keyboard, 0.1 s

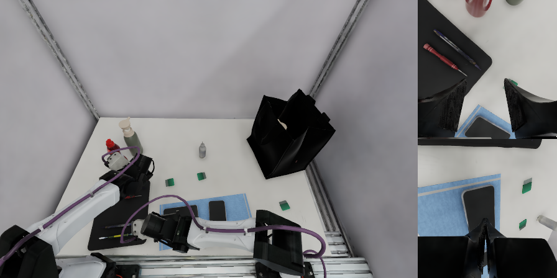R -128 777 226, -42 78 46, -6 -53 84, 0. L -270 734 362, -37 74 57, 64 -24 73, 60. Camera 842, 2 79 62, 100 -2 0

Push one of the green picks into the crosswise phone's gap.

R> f1 L> d5 w2 i1 e3
